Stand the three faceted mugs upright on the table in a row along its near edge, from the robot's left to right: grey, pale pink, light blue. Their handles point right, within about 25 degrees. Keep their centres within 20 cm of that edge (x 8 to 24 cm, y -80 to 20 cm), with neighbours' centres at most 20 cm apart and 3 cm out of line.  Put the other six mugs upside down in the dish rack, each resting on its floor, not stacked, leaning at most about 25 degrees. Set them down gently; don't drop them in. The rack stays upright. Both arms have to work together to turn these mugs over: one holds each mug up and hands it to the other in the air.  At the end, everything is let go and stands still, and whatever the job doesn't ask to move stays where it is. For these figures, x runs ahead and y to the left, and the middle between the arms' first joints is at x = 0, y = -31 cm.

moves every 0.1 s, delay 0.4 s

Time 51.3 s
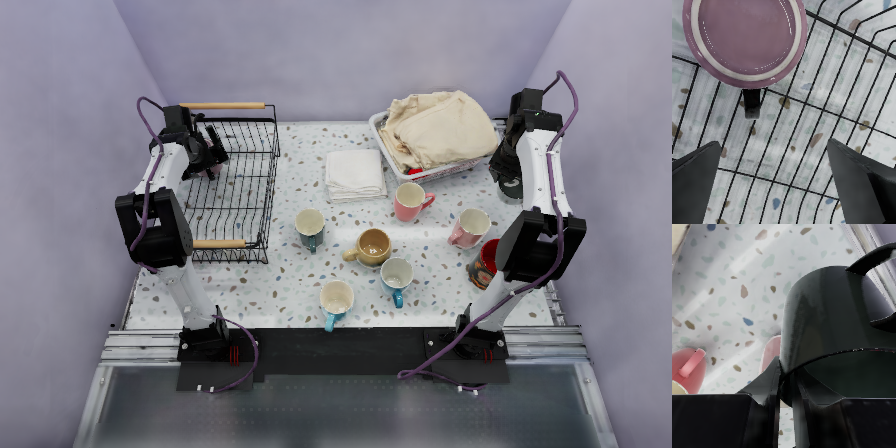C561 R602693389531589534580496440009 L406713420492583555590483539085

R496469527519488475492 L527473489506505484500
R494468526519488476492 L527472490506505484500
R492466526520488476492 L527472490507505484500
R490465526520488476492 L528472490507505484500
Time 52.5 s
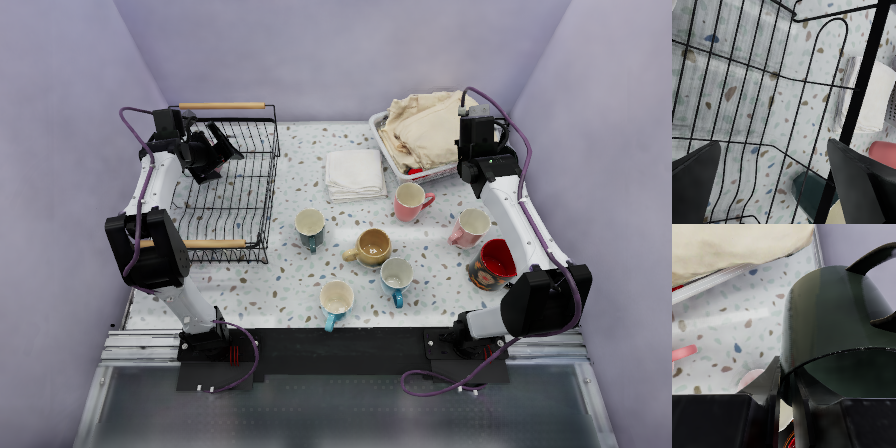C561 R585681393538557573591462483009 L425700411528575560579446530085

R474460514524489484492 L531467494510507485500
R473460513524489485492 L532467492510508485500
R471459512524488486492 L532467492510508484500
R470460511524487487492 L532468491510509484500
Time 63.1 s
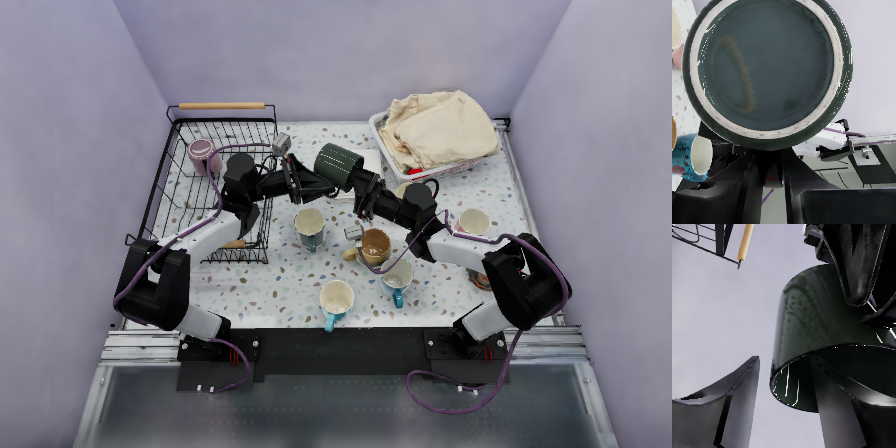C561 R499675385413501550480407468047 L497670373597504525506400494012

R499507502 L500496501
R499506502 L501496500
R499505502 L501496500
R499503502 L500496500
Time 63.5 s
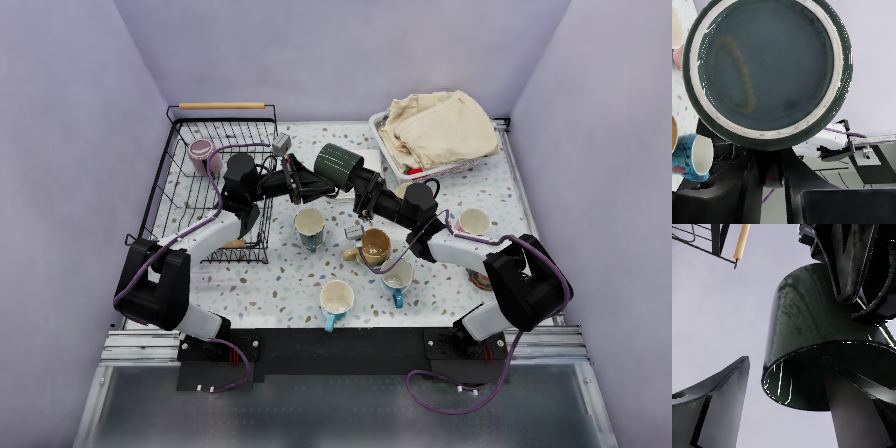C561 R499675384413501549481407468062 L497671373597505525506400494012

R503503499 L496498501501501501490
R506503496500499500500 L493500501502502502490
R515509494496501498480 L484506504505502507490
R522518492492503496480 L474513508508501511490
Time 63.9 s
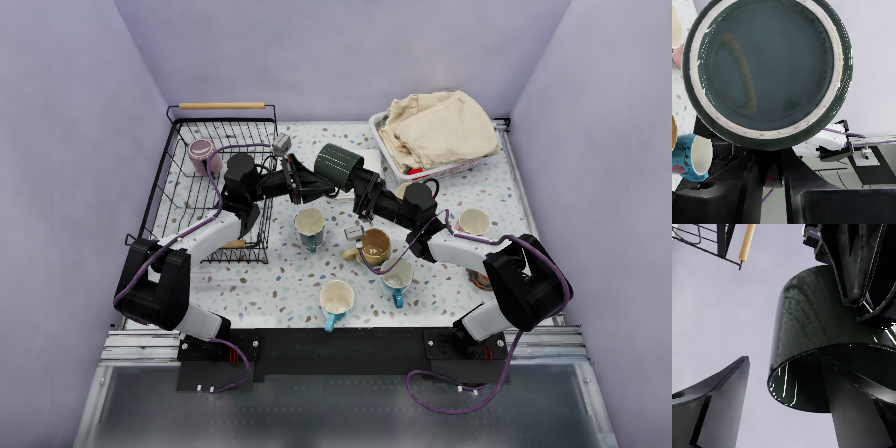C561 R499676385413503549480407469062 L497670373597504525506400495012

R524524492487507493486 L466521512510500516490
R522528493484509490500 L463526512512501518490
R515527495485508491500 L472524504509503516490
R512529498483509490500 L473526504509504516490
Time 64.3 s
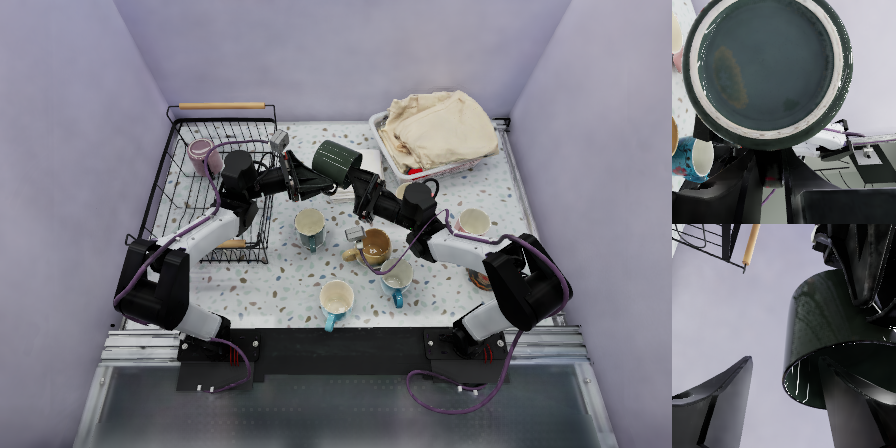C561 R501678384413505549478407472043 L494670376596506526509401490012

R508527500483509489500 L473529506508505517490
R505519500486508491500 L476526505506506515490
R503512500487508491500 L474525511506505516490
R503512499486509490500 L474523512506505516490
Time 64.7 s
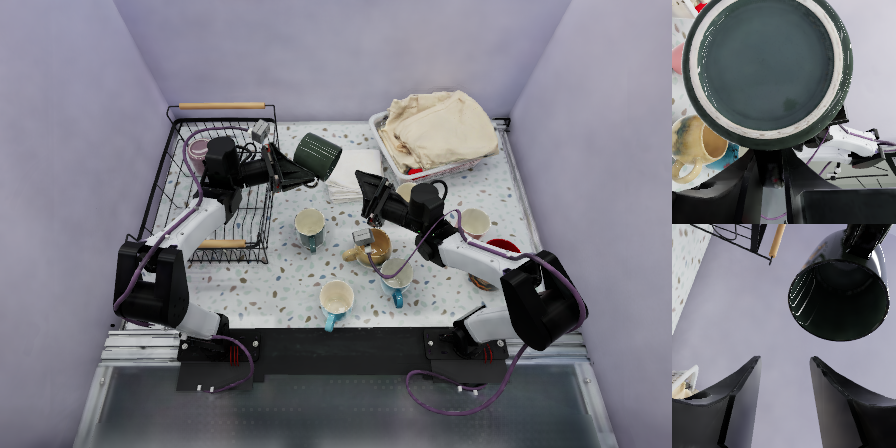C561 R505681383417516553471406482042 L484673382594515532522405480012

R503511498488508491500 L479519508505505514490
R504513497487508490500 L476515511506504514490
R506518496485509489500 L475513514507503516490
R505515497487508490500 L479510512506503513490
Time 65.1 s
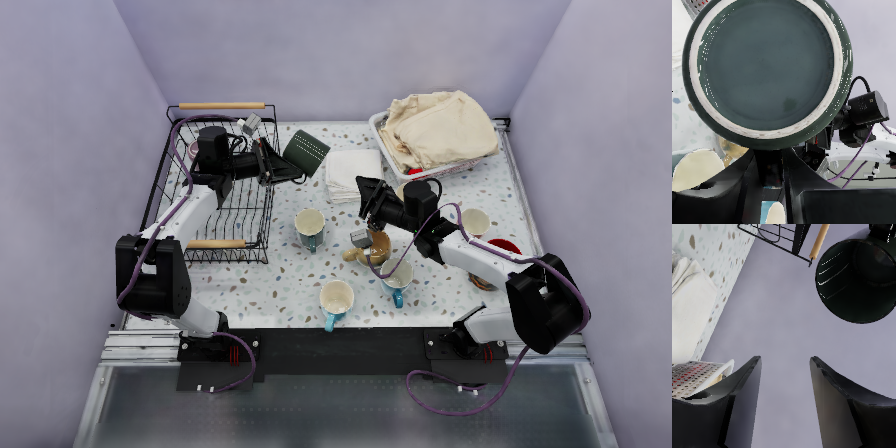C561 R506688384423532555461408498042 L477678389590526534537412471012

R505517496486508490500 L474507514507501515490
R507522494484508488500 L471507512507501516490
R506521494486507489500 L476505508505501513490
R506519491485508489500 L471504510506500515490
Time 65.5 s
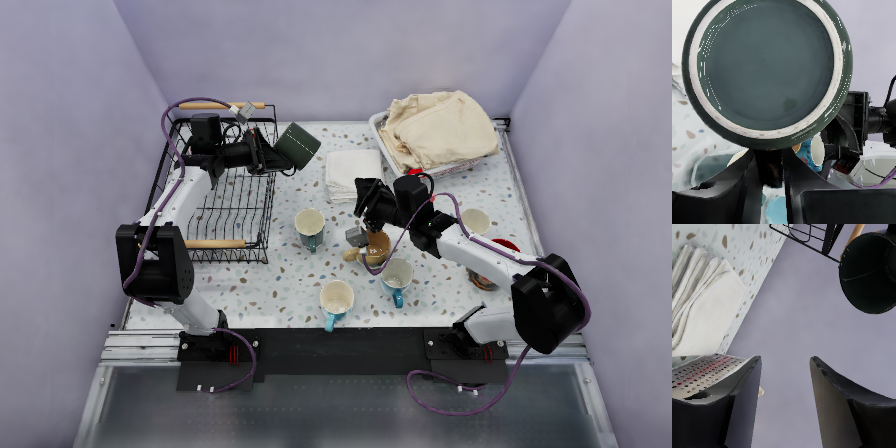C561 R506691384429545555453412511042 L470680397586535537548421462012

R508520489484508488500 L469505508505499516490
R507517490486507489500 L474506505503500514490
R508517488486508489500 L468506505503498515490
R510519486485509488500 L464508503503497517490
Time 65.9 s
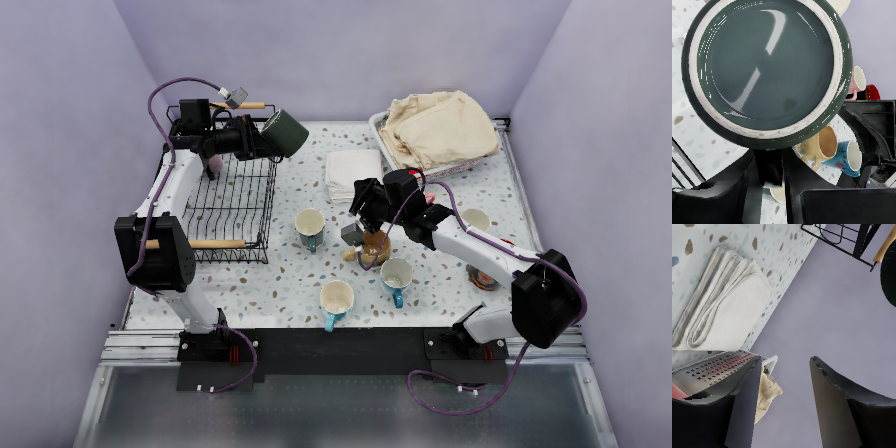C561 R507695383438559552445420526042 L461678406578543545562436454012

R509516486486508489500 L469508501501498514490
R509516485486508488500 L464509501501497516490
R511516482485508488500 L462512501499497517490
R510515483487507489500 L467513498498498515490
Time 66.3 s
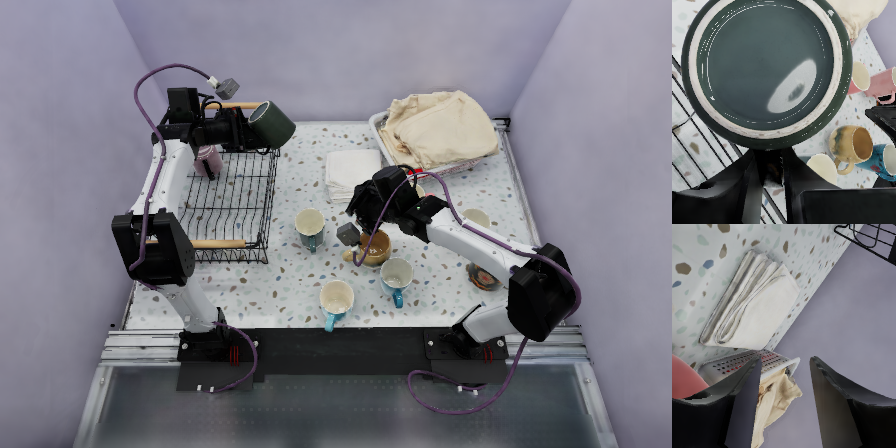C561 R508698381446569548441429537042 L452678412570549552571449452012

R511516481485508488500 L464516499497497517490
R513516479484509487500 L462521498496497519490
R511514481487508489500 L469519497495498516490
R512515478486508488500 L470524500495498518490
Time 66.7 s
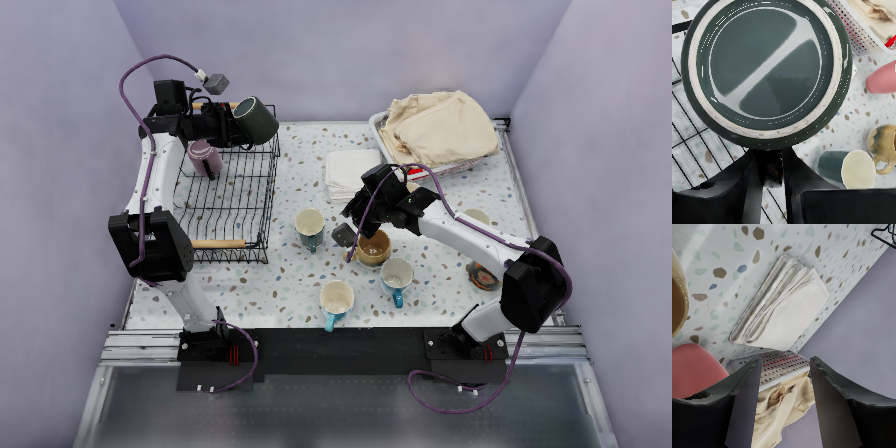C561 R509702378456580541437440549042 L441678416558556559581464455012

R513515477486508488500 L473527501494498518490
R512513480487507488500 L477526501495499516490
R510512482489506489500 L485526502494501514490
R510510484491505490500 L493524501495503511490
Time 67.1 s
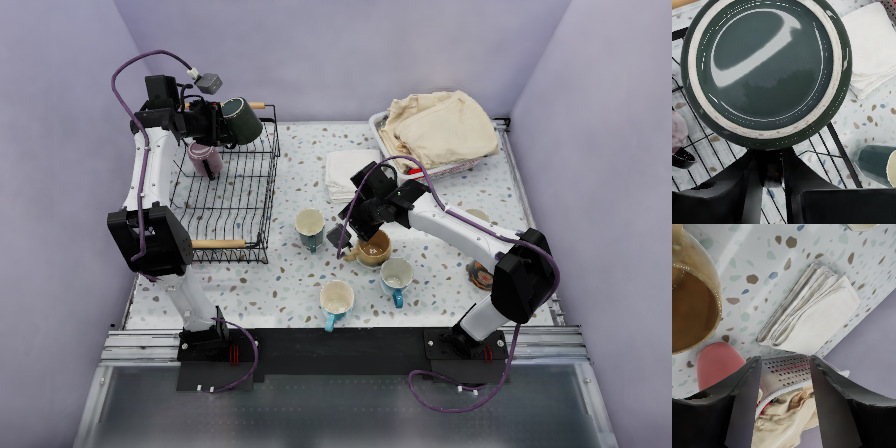C561 R510705374465588533435452560042 L430681419544565562589479459012

R507508486493504492500 L499520501495503509490
R506506488494503493500 L501518499496504507490
R505505489495503494500 L504514499496504505490
R505504492496502495500 L505509498497504503490
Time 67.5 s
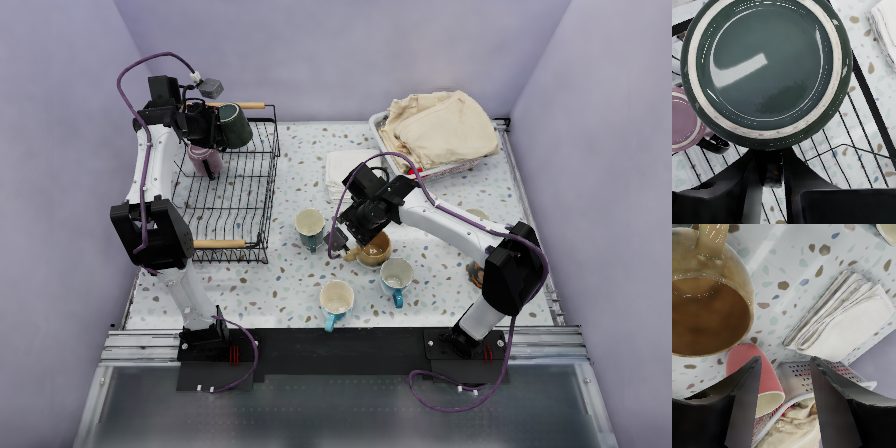C561 R511709370475594524435465568042 L422689422531572562592493463012

R504503493497501496500 L506507498498504502490
R503503494498501496500 L508507497497504502490
R502502494498501496500 L510508497497504501490
R501503495498501496500 L511510498497504501490
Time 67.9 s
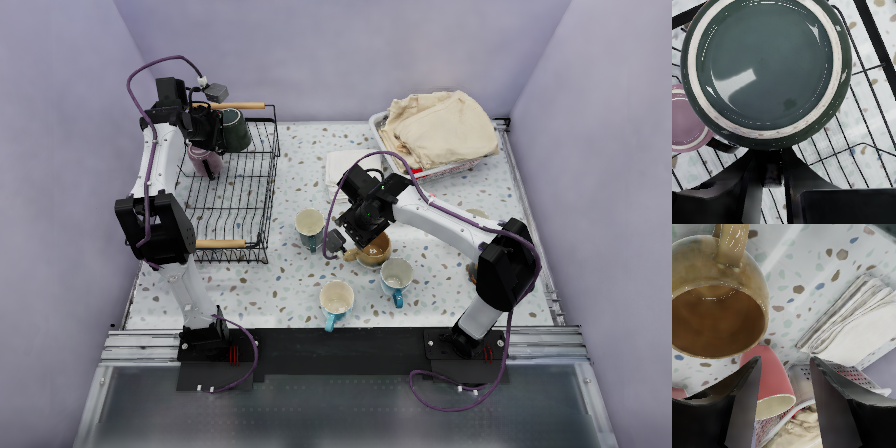C561 R512710368479596520436472571042 L421694424525576560593499462012

R502502495498501497500 L509509496497504500490
R503502495499500497500 L507506495498504500490
R504501495 L505504495498503500490
R503501496 L505503495498503500490
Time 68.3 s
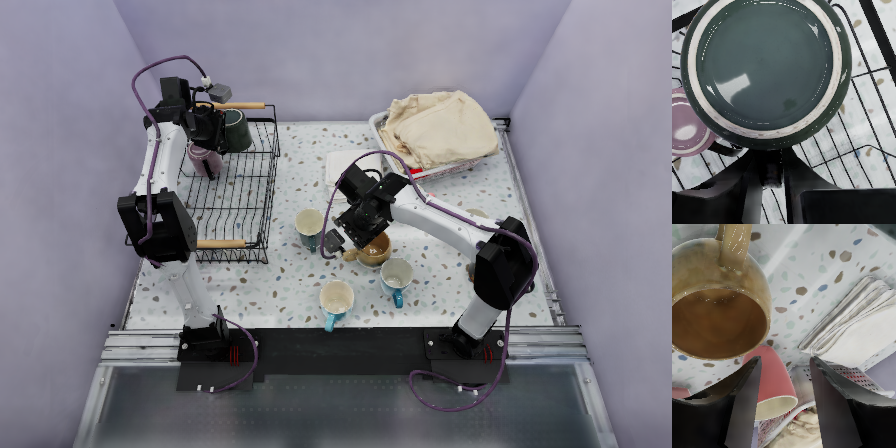C561 R512711368480596519436473572042 L421695425524577559592501461012

R503501496 L505503495498503499490
R503501497 L506503495498503499490
R502501498 L506503495498503499490
L506503495498503499490
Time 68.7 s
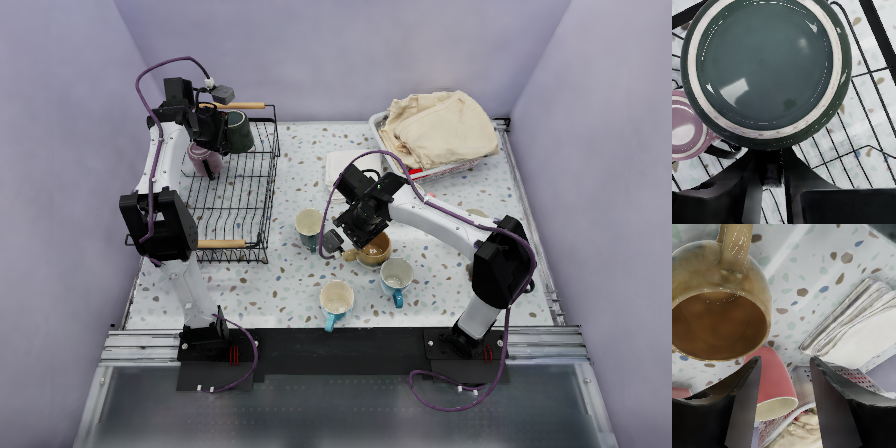C561 R511711368481597518436474572042 L422696425524578558592501461012

L505503495498502498490
L504503495498501498490
L503503496
L502502496
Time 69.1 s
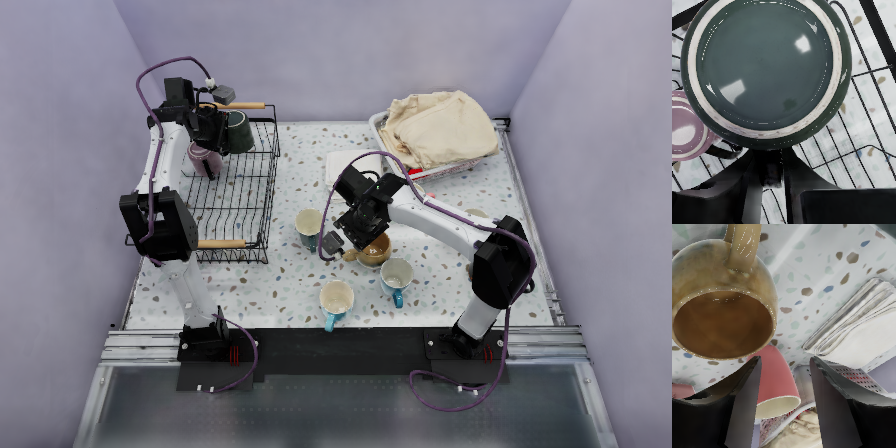C561 R512711367483597518435475572042 L422696425524578558592502460012

L501502497
L501502497
L500502498
L500501498
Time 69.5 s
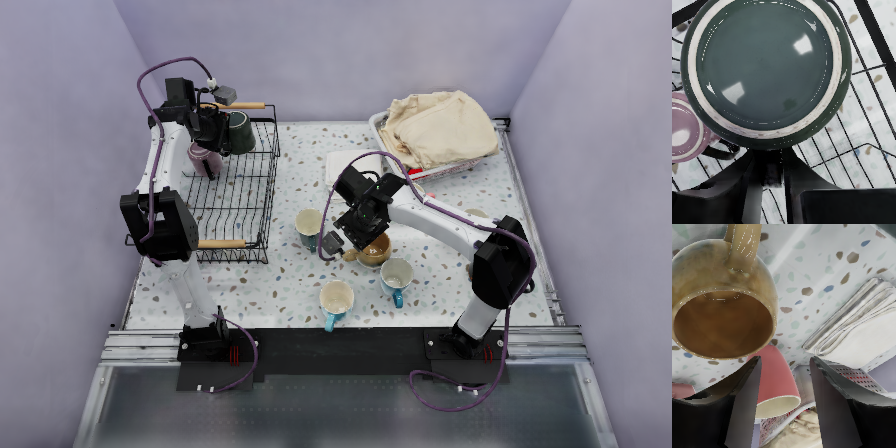C561 R512711367483597518435476572042 L423697425525578557591501459012

hold
hold
hold
L499498500
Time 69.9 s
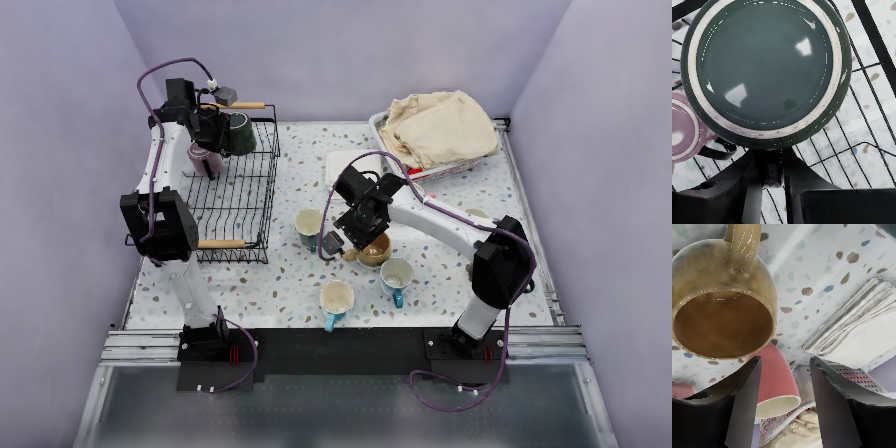C561 R512711367483597518435476572042 L424697424526578556591500458012

hold
hold
hold
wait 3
R498502502501500501500 L500500504502500500490
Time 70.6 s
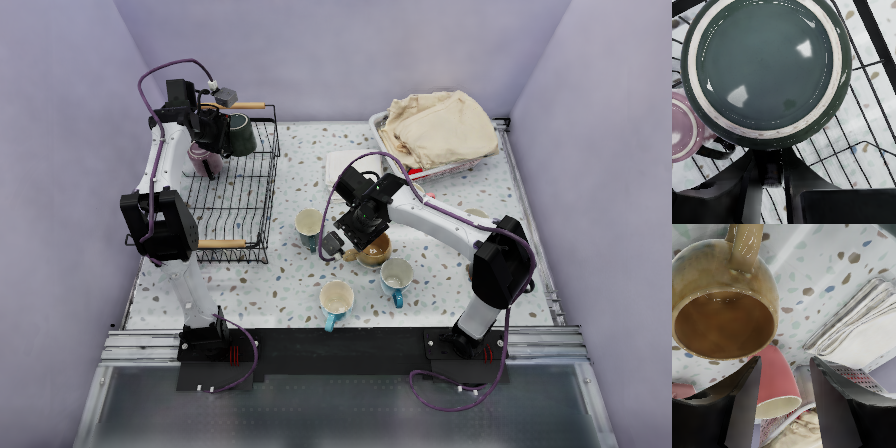C561 R512712367483597517435476572042 L424698424526579556591500458012

R495504505502501502500 L500502507503500501490
R494513506 L501511509504500501490
R491519508502500503500 L501517513505500501490
R491527507502500503500 L502525515505500501490
R491532507 L503526516506500501490
R492531507501500501500 L503528517506500501490
R493529507 L503532516505500501490
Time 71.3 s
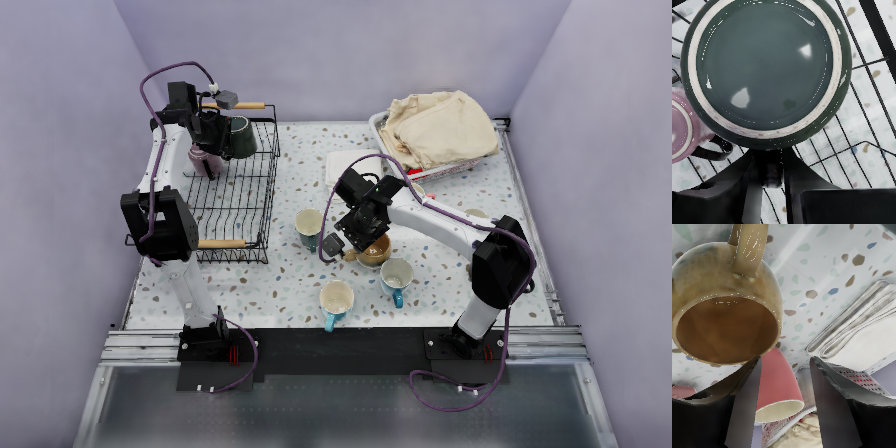C561 R512714366483597517435476572042 L424701424526579555591499458012

R493522506500500500500 L503531515504500501490
R495517505 L502531515504500501490
R495511505500500500460 L501529513503500501490
R496508504500500500460 L500527512
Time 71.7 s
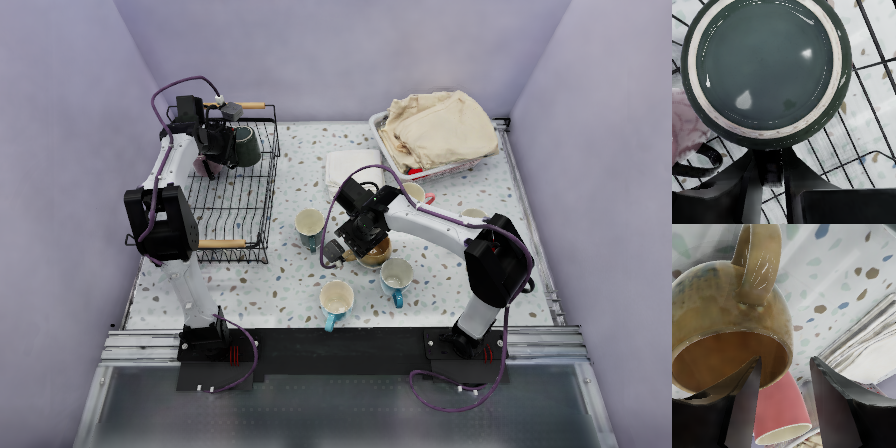C561 R512723366484597517435476573042 L425712424527579555591498458012

R496506504500500500471 L500523510
R497507503500500500490 L500520510
R498507503500500500490 L500518508502500501490
R498507503500500500490 L500515508
